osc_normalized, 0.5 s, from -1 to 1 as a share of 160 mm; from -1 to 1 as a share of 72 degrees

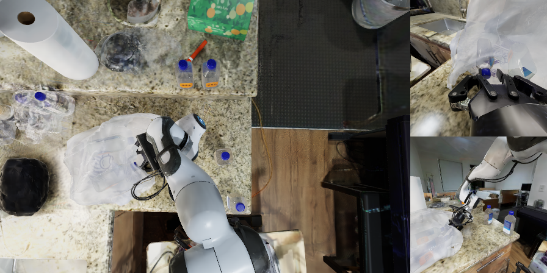R 482 332 44, -35 79 -50, 91 41 0, 48. Camera 449 68 1091, 11 -3 -99, -9 -100 2

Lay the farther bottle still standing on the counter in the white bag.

[0.148, -0.661, 0.437, -0.201, -0.085, -0.050, -0.35]
